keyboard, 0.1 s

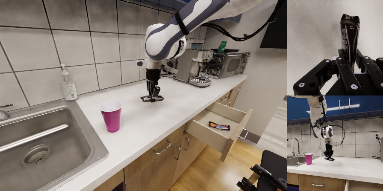R 51 282 561, 0 100 -1, 30 -1 -95, 27. Camera 541, 1 42 91, 100 -2 0

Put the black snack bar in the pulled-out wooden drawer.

> d16 w2 e1 x1
